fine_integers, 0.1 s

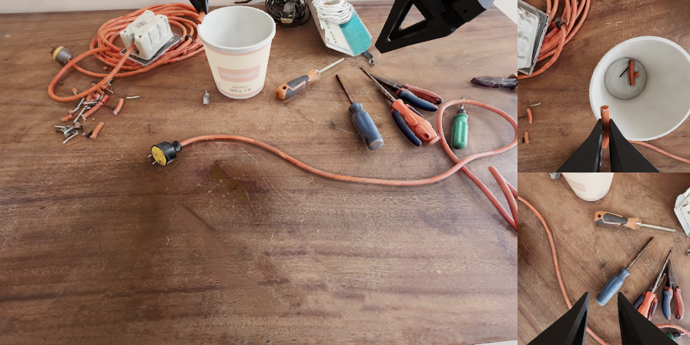R 502 -139 179, 28 32 -91, 75 -67 0, 29. L 619 111 162, 21 -1 -98, -7 -100 0, 7. Base. Camera 219 26 340, 50 -1 -87, 0 -100 0
50248,-13919,17874,-26524,-11869,-5921,2853,61909,11079,16156,31196,-1160,3251,662,0,0,0

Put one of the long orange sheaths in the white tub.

50246,-13931,17876,-26529,-11862,-5912,3038,63325,8644,16117,31153,-1127,3478,0,0,0,0
